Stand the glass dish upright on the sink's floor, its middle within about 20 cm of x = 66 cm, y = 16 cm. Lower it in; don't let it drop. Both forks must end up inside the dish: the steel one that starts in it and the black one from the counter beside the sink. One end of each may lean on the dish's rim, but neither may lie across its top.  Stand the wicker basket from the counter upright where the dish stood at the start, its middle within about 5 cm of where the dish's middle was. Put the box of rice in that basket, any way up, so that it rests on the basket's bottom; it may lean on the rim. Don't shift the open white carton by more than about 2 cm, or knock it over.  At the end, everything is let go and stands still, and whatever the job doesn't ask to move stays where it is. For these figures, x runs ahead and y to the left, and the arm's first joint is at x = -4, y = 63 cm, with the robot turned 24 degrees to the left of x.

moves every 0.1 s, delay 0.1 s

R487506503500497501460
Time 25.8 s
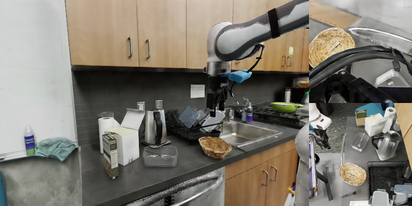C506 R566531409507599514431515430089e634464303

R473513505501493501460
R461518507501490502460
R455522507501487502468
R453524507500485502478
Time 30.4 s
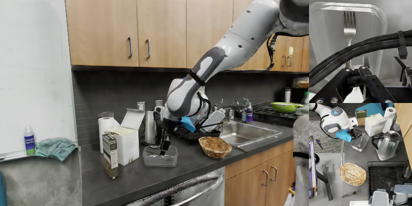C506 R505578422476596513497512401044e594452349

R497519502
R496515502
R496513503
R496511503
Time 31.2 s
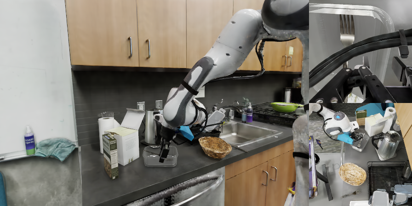C506 R504586423476596513497512401044e587454353

R496506501
R497503500
R497501499
R498500499
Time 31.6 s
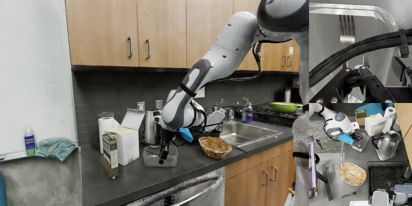C506 R504588423477596513497512401044e585454353

R498500499
R498500499
hold
hold
hold
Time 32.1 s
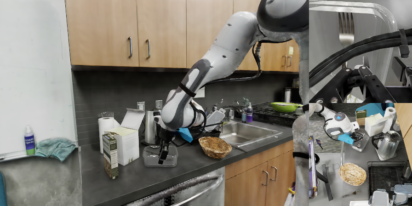C506 R503588423476596513497512401044e585454353

hold
hold
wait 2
R501500501500500499460
R501500500500500499460
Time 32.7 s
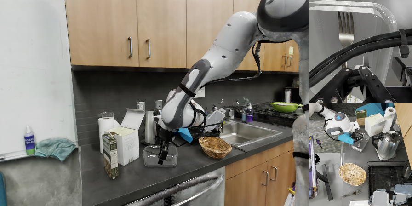C506 R503588423476596513497512401041e585454354

R501500500500500499460
R501500500500500499469
R501500500500500499478
R501500500500500499488
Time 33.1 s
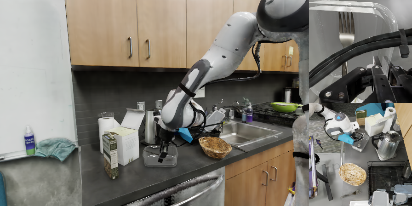C506 R503588423476596513497512401007e585454354

R501500500500500500493
R501500500500501500493
R501500500499501500493
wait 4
R512480498
R524460496
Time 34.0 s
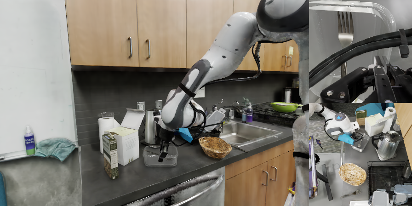C506 R503588423477596513497512401007e586454353

R542446498500502500493
R556436500501504502493
R546445498502503504493
R544454496502502504493
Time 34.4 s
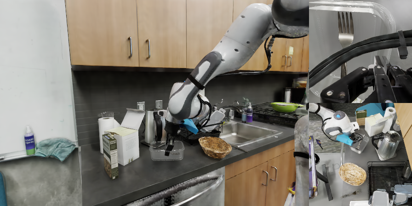C506 R513579426481597511494510401007e595452350

R541464495502501504493
R541469497502501503493
R532474498503501504493
R534475501503501504493
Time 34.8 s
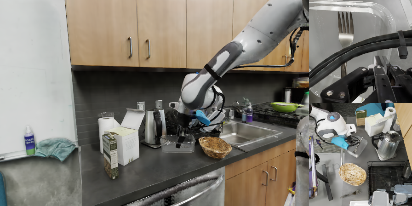C506 R526572427481597512490510401007e607451342

R536476503503500504493
R541476505503500504493
R533478504503499504493
R534479505503499504493
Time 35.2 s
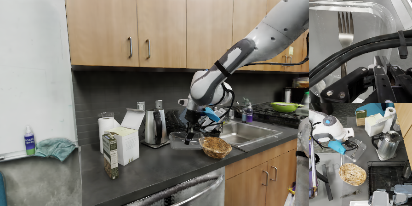C506 R538569430482597512485510402007e614451338

R534480506503498504493
R538481508503499504493
R531482506504498504493
R532482507504498504493
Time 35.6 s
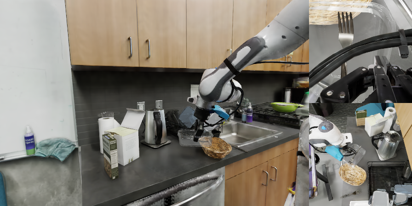C506 R550567433482597513482509402007e618452334

R533483507504498503493
R537483510504499503493
R529484508504499503493
R530484509503499504493
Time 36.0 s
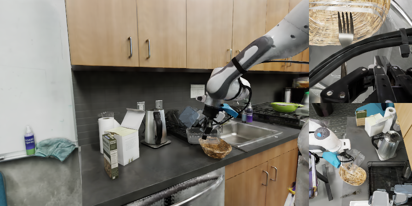C506 R562566437483598514479510403007e622452331

R531484509503499504493
R535484512504499504493
R528484511504498503493
R529483513504498503493
